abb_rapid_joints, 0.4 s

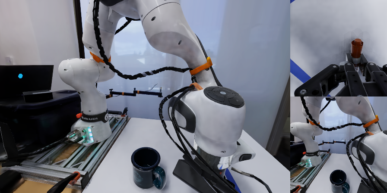R joints -20 27 -2 -131 33 156 -111, 483 -184 20, 8 19 -98, -85 53 3, 17. Camera 339 -498 414, -17 95 -28, 98 17 0
MoveAbsJ [-20.0,27.2,-2.4,-130.8,32.9,155.6,-110.7], vmax, fine, tool0;
g_MoveTo 16.9;

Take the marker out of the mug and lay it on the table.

MoveAbsJ [-21.4,27.7,-1.8,-130.5,33.5,156.8,-113.6], vmax, fine, tool0;
g_MoveTo 0.0;
